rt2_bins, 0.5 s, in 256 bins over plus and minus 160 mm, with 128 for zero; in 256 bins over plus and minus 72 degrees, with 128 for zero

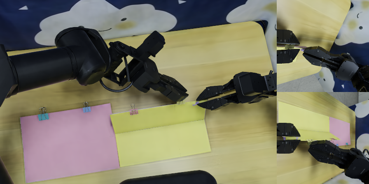R 303 -186 123, -3 71 -71, 100 4 0, 9. L 331 -126 134, -33 -72 -61, -86 -4 51, 14. Camera 156 25 1018, 22 -3 -98, -13 -99 0

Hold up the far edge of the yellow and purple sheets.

0 128 128 128 128 128 128 255 123 128 120 128 128 128 255
